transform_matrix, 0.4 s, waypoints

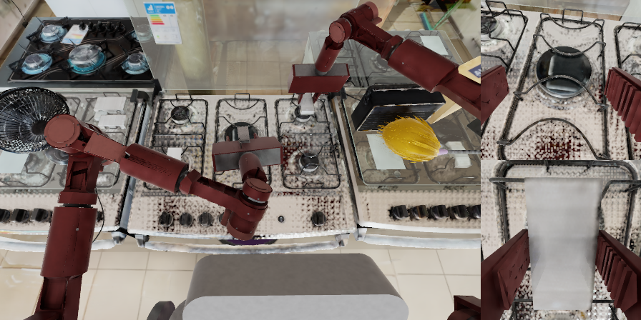R 681 -201 104, 17 0 -99, 0 -100 0, 44. L 481 30 168, 75 8 -65, 11 -99 1, 72. Camera 113 37 756, 46 0 -89, -1 -100 0
right matrix: 0.985 0.000 0.172 0.681 0.001 -1.000 -0.004 -0.201 0.172 0.004 -0.985 0.104; gripper: 0.044
left matrix: 0.647 0.108 0.754 0.481 0.077 -0.994 0.076 0.030 0.758 0.009 -0.652 0.168; gripper: 0.072

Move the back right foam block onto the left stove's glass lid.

right matrix: 0.986 -0.003 0.170 0.623 -0.003 -1.000 -0.002 -0.115 0.170 0.002 -0.986 0.120; gripper: 0.032
left matrix: 0.642 -0.003 0.767 0.465 0.001 -1.000 -0.005 -0.005 0.767 0.004 -0.642 0.171
